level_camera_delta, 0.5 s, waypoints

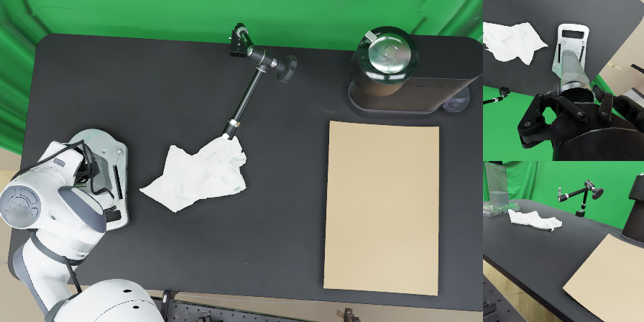R -393 1169 164, -8 95 29, -96 0 -27, 77. Camera 1426, -1 99 16, 100 1 0

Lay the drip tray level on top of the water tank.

R501498499500500500465
